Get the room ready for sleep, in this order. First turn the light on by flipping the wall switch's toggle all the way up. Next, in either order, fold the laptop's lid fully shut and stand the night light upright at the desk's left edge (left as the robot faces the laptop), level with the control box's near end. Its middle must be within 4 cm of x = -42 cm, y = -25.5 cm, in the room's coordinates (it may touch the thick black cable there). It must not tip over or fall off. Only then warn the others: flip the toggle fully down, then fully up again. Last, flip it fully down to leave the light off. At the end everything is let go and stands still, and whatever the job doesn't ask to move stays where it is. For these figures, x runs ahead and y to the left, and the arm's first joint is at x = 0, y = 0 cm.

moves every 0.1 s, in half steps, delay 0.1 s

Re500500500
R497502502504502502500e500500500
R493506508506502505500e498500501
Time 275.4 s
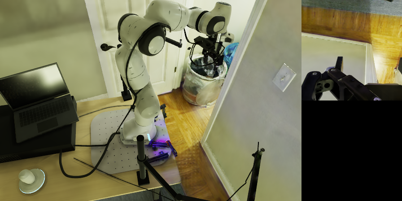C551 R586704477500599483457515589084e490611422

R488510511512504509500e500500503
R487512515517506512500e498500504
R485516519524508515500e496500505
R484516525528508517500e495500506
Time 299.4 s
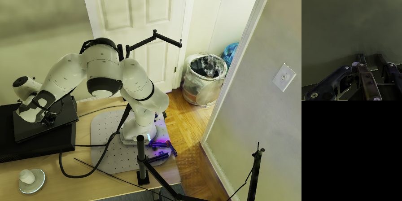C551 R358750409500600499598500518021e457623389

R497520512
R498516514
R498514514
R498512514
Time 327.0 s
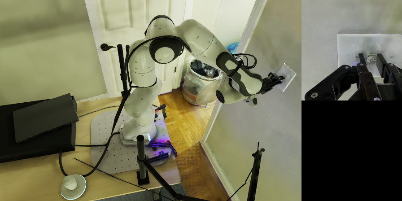C551 R664684434595500532500400500021e511613417

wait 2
R500498500
R501496502
R501492502
R500488500
R500486500
R497484500
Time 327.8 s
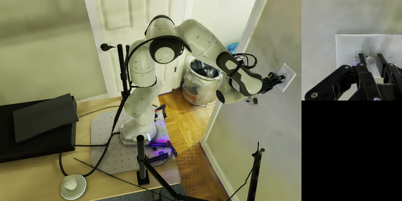C551 R664683434595500532500400500021e511613417

R494482499
R492482499
R492478499
R489474498
R489472498
R489472498
R489472498
R489472498
R489472498
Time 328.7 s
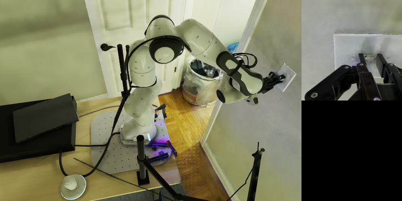C551 R665682434595500532499400501021e511613417

R490474497
R492476499
R494484499
R497494500
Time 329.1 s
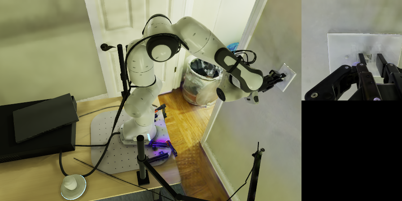C551 R664680434595501532501400501021e508612419

hold
R501504502
R501504502
R501504502
R501504502
R501504502
R503504500
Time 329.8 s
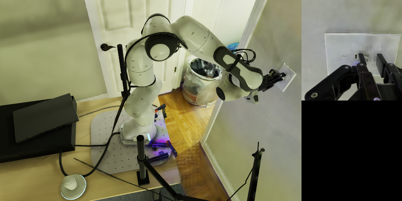C551 R663678433595501532500400501021e507612419

R503504500
R503504500
R503504500
R503506500
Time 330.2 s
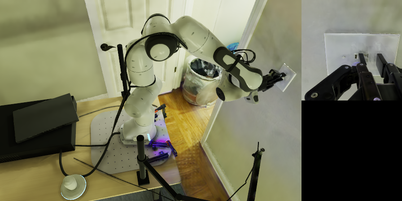C551 R663678433595500532500400500021e507612419

R504508502
R507512502
R507514502
R507516502
R506514501
R506514501
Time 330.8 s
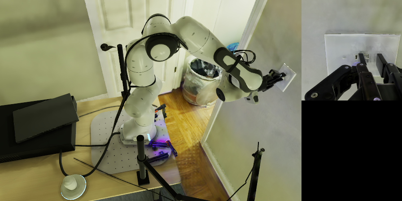C551 R663678434595499533500400500021e508612419

R504514499
R504514499
R504512499
R503510498
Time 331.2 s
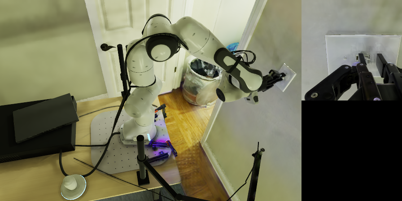C551 R663679434594499533500400500021e508612419

R503506498
R503504498
R503500498
hold
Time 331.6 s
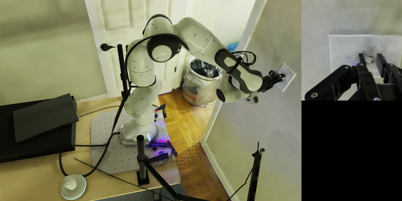C551 R664680434594500533500400500021e509612418

hold
hold
hold
hold
R499506498
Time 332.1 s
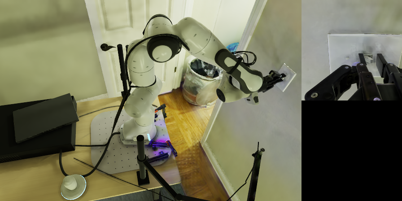C551 R664680434595500532500400500021e509612418

R497508500
R496510498
R496514498
R493516498
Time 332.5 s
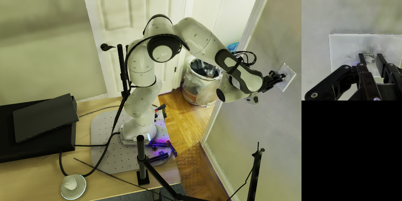C551 R664681434595500532500400500021e509613418

R493518498
R492518499
R492522499
R492526499
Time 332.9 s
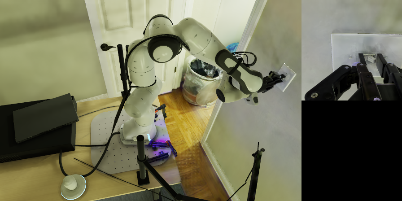C551 R664681434595500532500400501021e510613418

R490528497
R490532497
R490534497
R488534497
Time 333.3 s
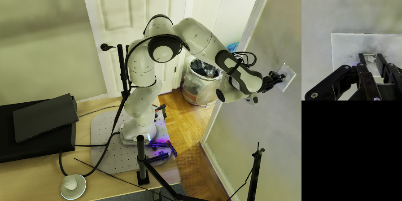C551 R664681434595500532500400501021e510613418

R486536495
R484536495
R482532496
R478528494
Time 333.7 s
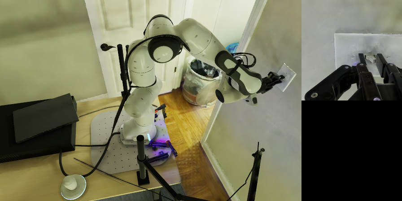C551 R664682434595500532500400501021e510613418

R477518493
R469508489502498499516
R462498486502498496516
R451490482502498496537
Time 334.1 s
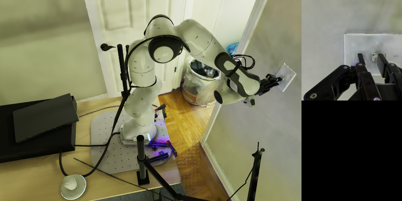C551 R662686433595502531502400501028e510613418

R439484479502498496528
R433480481502498496540
R429478483502496496536
R442480489504496495527
